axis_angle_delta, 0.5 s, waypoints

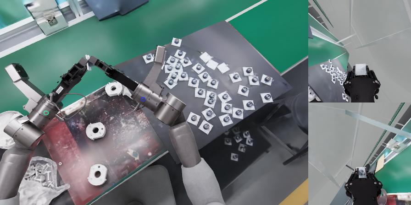R 475 -41 309, 62 71 32, 50 -5 -87, 23. L 475 -13 309, 51 -79 34, -50 5 87, 41. Camera 126 -125 785, 37 -10 -93, -23 -97 1

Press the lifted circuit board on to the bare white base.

right position: -0.5 -3.7 -0.3; rotation: -0.72 -0.50 0.48 8.3; gripper: 7.0
left position: -0.8 2.0 -1.7; rotation: 0.76 -0.49 -0.42 8.8; gripper: 0.0
